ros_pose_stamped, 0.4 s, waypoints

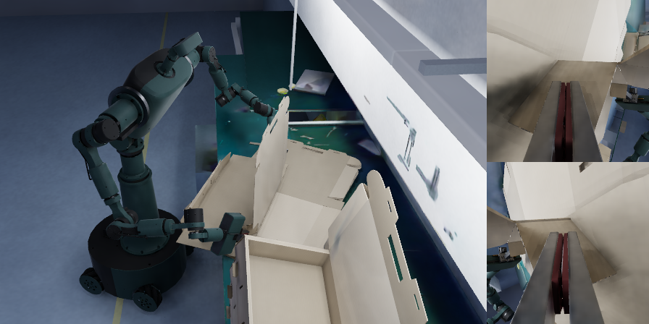R 480 -260 72, 34 78 -53, -22 -48 -85, 0. L 469 212 71, 37 -76 -53, 23 -48 85, 0. Camera 910 -1477 1277, -28 78 -56, 94 34 0
right_pose: {position: {x: 0.4800, y: -0.2602, z: 0.0716}, orientation: {x: -0.855, y: 0.180, z: -0.098, w: 0.477}}
right_gripper: {position: 0.0000}
left_pose: {position: {x: 0.4693, y: 0.2120, z: 0.0705}, orientation: {x: 0.852, y: 0.195, z: 0.112, w: 0.473}}
left_gripper: {position: 0.0000}

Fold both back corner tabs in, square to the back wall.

right_pose: {position: {x: 0.4649, y: -0.2472, z: 0.0712}, orientation: {x: -0.855, y: 0.180, z: -0.098, w: 0.476}}
left_pose: {position: {x: 0.4550, y: 0.1997, z: 0.0693}, orientation: {x: 0.853, y: 0.193, z: 0.113, w: 0.472}}
